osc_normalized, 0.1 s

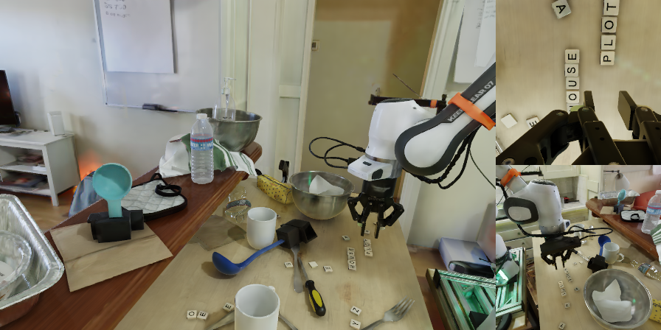R 283 -179 90, 0 0 -100, -100 -1 0, 31. Camera 402 592 527, 26 -90 -35, -96 -29 4

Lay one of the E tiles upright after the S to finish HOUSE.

[-0.001, 0.002, 0.000, 0.000, 0.000, 0.000, 0.30]
